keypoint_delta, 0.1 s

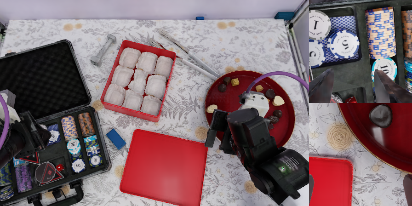R 203 630 137, 2 79 61, 98 10 -15, 88. L -306 615 132, 3 77 64, 96 -21 21, 38. Camera 755, 1 94 34, 100 -1 0

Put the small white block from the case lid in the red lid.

L471493510498500502487495502
